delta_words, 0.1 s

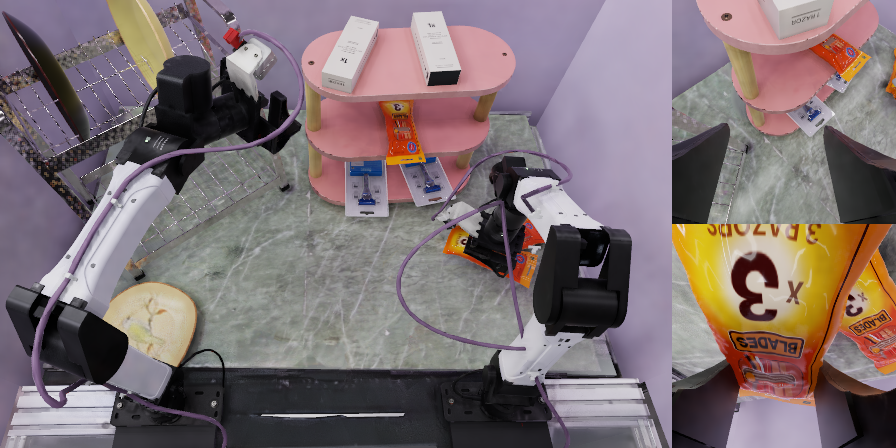R 360 887 453, -2 100 -2, 39 2 92, 55. L -88 585 575, 66 27 70, 73 -1 -69, 79. Camera 958, 1 85 52, 100 -1 0

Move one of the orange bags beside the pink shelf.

R left 43 down 2 near 14 cw 10 tipright 2 close 41 L right 0 open 1
